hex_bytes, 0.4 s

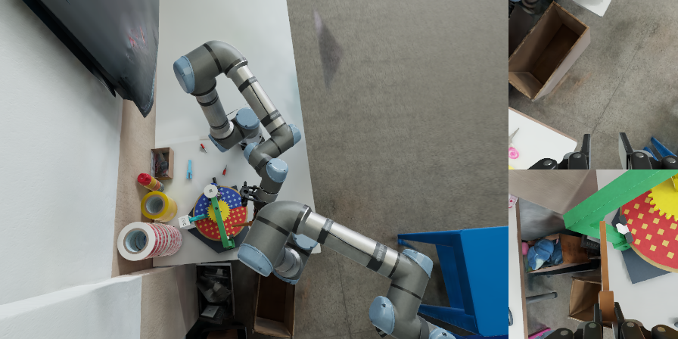R 2 1140 85, -25 81 -53, 0 55 84, 13. L 445 1037 -233, 0 100 1, 83 0 56, 29. Camera 1429, 0 96 26, 100 0 0

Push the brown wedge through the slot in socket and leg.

7878588C479183F74AFFF806800804800800800AB1
